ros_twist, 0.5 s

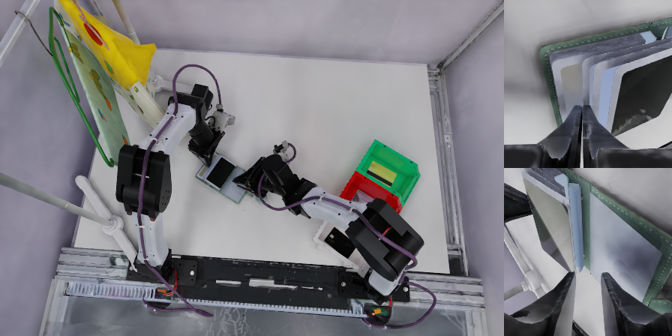R 275 103 36, 38 67 -63, -31 -56 -77, 19. L 331 205 28, -17 -27 -95, -46 -83 32, 0. Camera 44 49 966, 28 2 -96, 7 -100 0

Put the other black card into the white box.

right_twist: {linear: {x: 0.004, y: 0.007, z: -0.006}, angular: {x: -0.01, y: 0.00, z: 0.01}}
right_gripper: {position: 0.018}
left_twist: {linear: {x: 0.000, y: 0.000, z: 0.000}, angular: {x: 0.00, y: 0.00, z: 0.00}}
left_gripper: {position: 0.000}
